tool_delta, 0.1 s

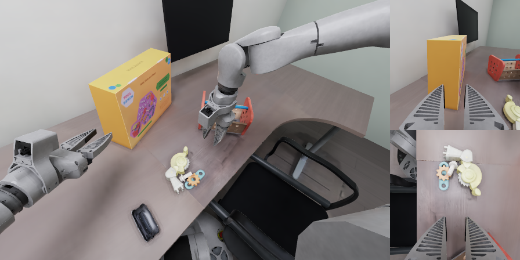R 109 492 403, -3 100 2, -74 -4 67, 43. L -265 409 326, 18 35 92, 98 0 -19, 47. Base. Head -12 48. Camera 625, 7 74 67, 100 -9 0

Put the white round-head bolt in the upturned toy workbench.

R539493514504520520495 L500500500500500500502 B500500500 E500499
